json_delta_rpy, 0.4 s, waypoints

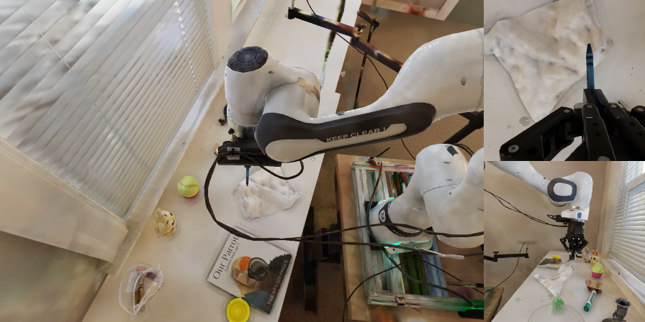R 493 -67 129, -3 7 -100, 100 4 -3, 6. Camera 486 267 799, 3 -45 -89, -100 -8 1

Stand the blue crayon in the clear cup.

{"arm": {"position": {"x": -54.3, "y": -162.0, "z": 49.9}, "rotation": {"roll": -15.1, "pitch": -2.4, "yaw": 21.6}, "grip": 0.00}}
